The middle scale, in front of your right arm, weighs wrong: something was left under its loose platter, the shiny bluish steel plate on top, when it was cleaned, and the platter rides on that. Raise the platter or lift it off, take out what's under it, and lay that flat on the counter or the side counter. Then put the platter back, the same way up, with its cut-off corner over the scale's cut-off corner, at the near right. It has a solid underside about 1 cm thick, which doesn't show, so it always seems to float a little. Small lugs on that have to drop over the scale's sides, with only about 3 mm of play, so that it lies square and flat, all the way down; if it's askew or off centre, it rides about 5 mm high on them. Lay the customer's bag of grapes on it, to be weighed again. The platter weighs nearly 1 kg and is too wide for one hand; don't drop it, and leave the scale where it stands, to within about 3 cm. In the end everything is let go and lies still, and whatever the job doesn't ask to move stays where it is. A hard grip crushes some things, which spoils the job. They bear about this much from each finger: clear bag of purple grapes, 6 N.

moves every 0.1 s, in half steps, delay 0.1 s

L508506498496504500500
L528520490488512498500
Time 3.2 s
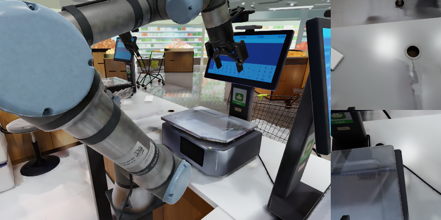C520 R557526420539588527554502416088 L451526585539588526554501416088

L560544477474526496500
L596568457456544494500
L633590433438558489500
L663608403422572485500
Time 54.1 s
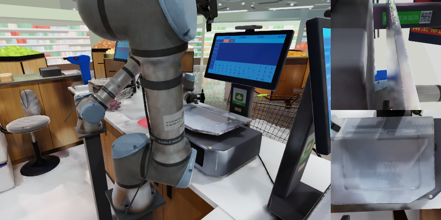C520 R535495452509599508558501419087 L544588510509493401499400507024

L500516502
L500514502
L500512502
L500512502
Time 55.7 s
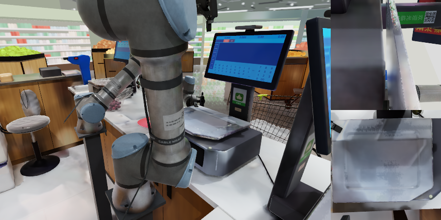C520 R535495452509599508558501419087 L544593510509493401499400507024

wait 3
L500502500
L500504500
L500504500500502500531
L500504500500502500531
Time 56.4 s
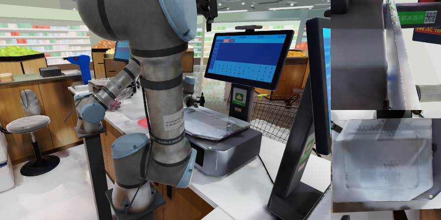C520 R535495452509599508558501419087 L544593511509493401499400507024

L500504500500502500531
L502502500500502500531
L502502498500500500530
L502500498500500500515
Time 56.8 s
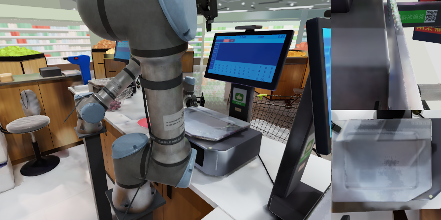C520 R535495452509599508558501419087 L544594511508493401500400507047

hold
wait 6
L492500510500498500500
L482500518502496500500
L474498526502494500500
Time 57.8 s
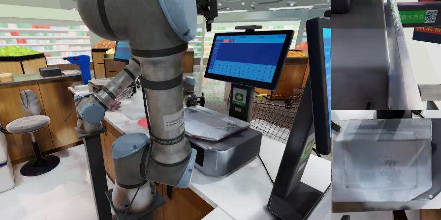C520 R535495452509599508558501419087 L544594510508493401500400507055

L470496532504492500500
L466494534504492500500
L466496536504492500500
L464496536504492500500
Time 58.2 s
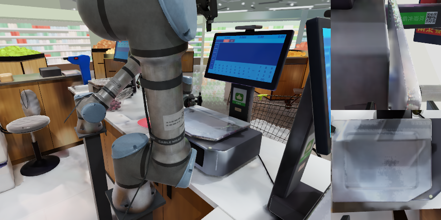C520 R535495452509599508558501419087 L541594514511494401500400506055

L466496534504492500500
L464496520504492500460
L462494506504494500460
L458494494504494500460
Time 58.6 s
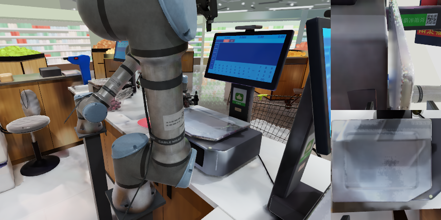C520 R535495452509599508558501419087 L537594517515496401499400504055

L458494486502494500490
L456496482502494500460
L456496478502494500467
L464496482502494500482
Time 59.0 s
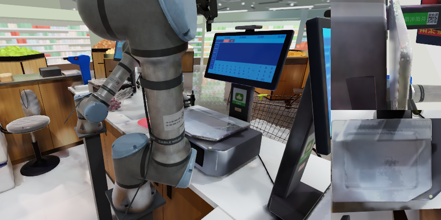C520 R535495452509599508558501419087 L532594516517497401499400503016

L464496482502494500485
L464496482502494500488
L462496480502494500500
L460496478502494500500
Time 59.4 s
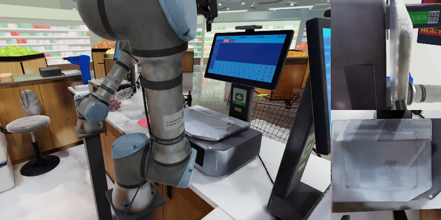C520 R535495452509599508558501419087 L527593514519498402499400502000

L458496478502494500500
L458496478502494500500
L466496482
L464496482502494500500
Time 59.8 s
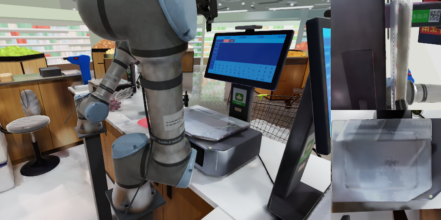C520 R535495452509599508558501419087 L523593511522498402499400502000

L464496482
L462496480502494502500
L458496478502494502500
L458496478502494502500
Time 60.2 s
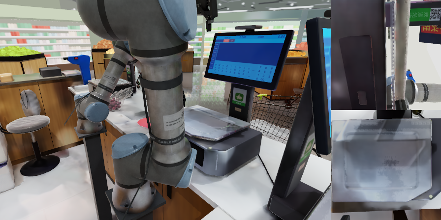C520 R535495452509599508558501419087 L518593508524499403500400501000

L456496478502494500500
L464498482
L482498478
L498498474
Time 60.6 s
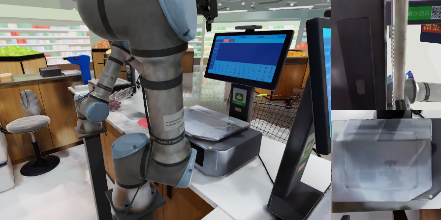C520 R535495452509599508558501419087 L514593506526500403500400500000

L512498470
L518498468
L520498468
L520498470
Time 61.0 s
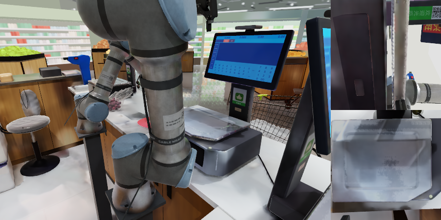C520 R535495452509599508558501419087 L514592503527500404500400500000

L518500474
L516500476
L514500480
L514500480
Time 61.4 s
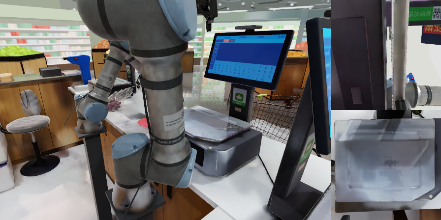C520 R535495452509599508558501419087 L516592500527500404500400500000

L512500482
L512500484
L510500484
L510500486
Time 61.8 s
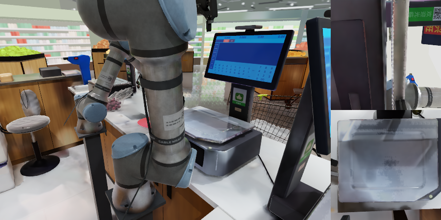C520 R535495452509599508558501419087 L518592497527500404500400500000

L510500488
L508502488
L508502490
L506502492
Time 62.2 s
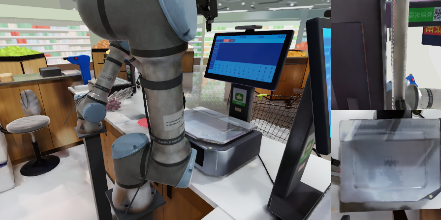C520 R535495452509599508558501419087 L519592496527500404500400500000

L506502492
L506502492
L506502492
L500500500
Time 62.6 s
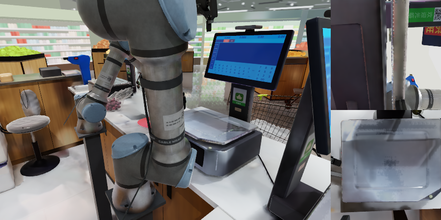C520 R535495452509599508558501419087 L520592495527500404500400500000

hold
L498498502
hold
L500498500
L500496500
L502496498
L502496498
L504496496
L504496496
L504496494
L504496494
